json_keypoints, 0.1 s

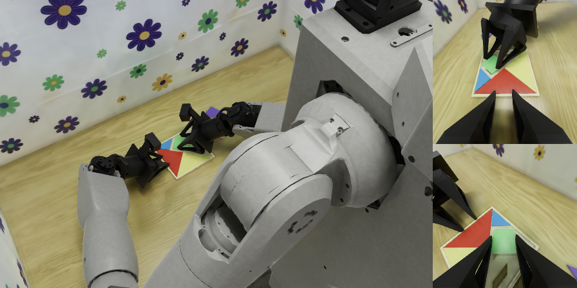R 492 109 19, 49 62 -61, 76 -65 -5, 43. L 460 192 17, 11 -82 -56, -99 -7 -8, 30. Camera -206 431 1068, 50 -31 -81, -53 -85 0
{"right": {"points": [432.4, 34.9, 92.5, 467.9, 129.6, 20.8, 515.3, 88.9, 17.7]}, "left": {"points": [447.2, 290.1, 85.0, 435.3, 190.0, 15.3, 485.0, 193.7, 19.5]}}

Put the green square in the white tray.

{"right": {"points": [431.7, 35.3, 94.9, 462.7, 133.9, 23.5, 519.0, 85.2, 19.7]}, "left": {"points": [445.7, 290.0, 83.6, 433.5, 190.1, 13.6, 483.7, 194.1, 17.4]}}
